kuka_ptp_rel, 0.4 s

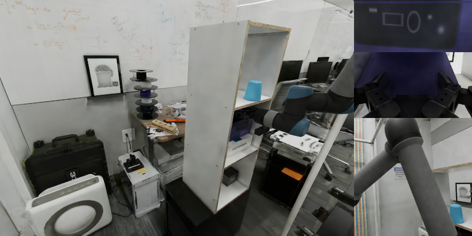R joints -222 -35 107 -68 45 -3, 679 -190 -76, 100 6 -5, -6 100 1, 85. Camera 171 509 217, 77 -49 -40, -52 -85 3

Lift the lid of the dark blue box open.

PTP_REL {A1 2.16, A2 2.16, A3 -1.75, A4 -10.89, A5 2.46, A6 7.05}
